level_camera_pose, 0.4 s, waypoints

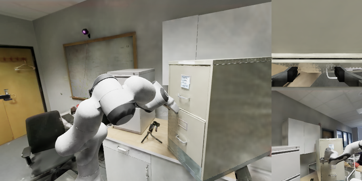R 264 379 904, 58 79 20, 34 -1 -94, 77. Camera 783, -1 23 97, 100 5 0
R566595476558579520534499406077

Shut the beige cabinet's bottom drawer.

R568595477558579521534500406078
